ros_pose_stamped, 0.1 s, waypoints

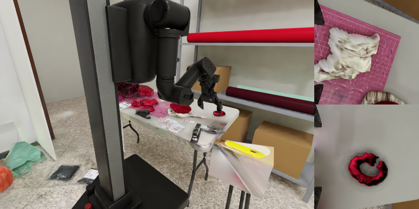R 423 -229 48, 46 6 -88, 13 -99 0, 92. L 501 200 131, 12 -26 -96, -91 -42 0, 92. Camera -487 -668 468, 65 67 -36, 72 -70 0
right_pose: {position: {x: 0.4228, y: -0.2290, z: 0.0481}, orientation: {x: -0.969, y: -0.061, z: -0.240, w: 0.016}}
right_gripper: {position: 0.0924}
left_pose: {position: {x: 0.5009, y: 0.2001, z: 0.1312}, orientation: {x: 0.833, y: -0.534, z: 0.121, w: 0.079}}
left_gripper: {position: 0.0922}

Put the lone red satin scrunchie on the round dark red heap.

right_pose: {position: {x: 0.4237, y: -0.2296, z: 0.0495}, orientation: {x: -0.969, y: -0.061, z: -0.241, w: 0.016}}
left_pose: {position: {x: 0.5011, y: 0.1994, z: 0.1317}, orientation: {x: 0.834, y: -0.532, z: 0.120, w: 0.080}}
left_gripper: {position: 0.0923}
